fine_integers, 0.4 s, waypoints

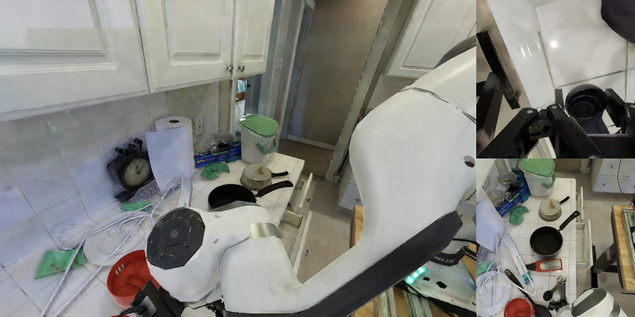R 470 404 66, 6 -24 -97, 98 -19 11, 43. Camera 326 585 585, 39 -77 -50, -88 -48 6
46956,40424,6604,22604,18316,-1609,4341

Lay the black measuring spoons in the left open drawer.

41679,32194,9822,18804,24983,-1401,399
